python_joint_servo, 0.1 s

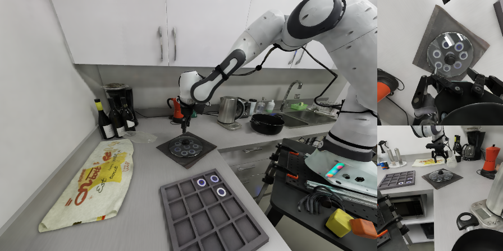R joints -1 42 13 -97 -15 139 0, 672 120 130, 3 -1 -100, -34 94 -2, 88. Camera 299 654 498, 49 -74 -46, -83 -56 2
arm.servo_j([-0.024, 0.725, 0.226, -1.695, -0.262, 2.426, -0.008])
arm.gripper.move(0.088)

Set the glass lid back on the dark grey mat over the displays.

arm.servo_j([-0.035, 0.713, 0.243, -1.697, -0.240, 2.389, -0.020])
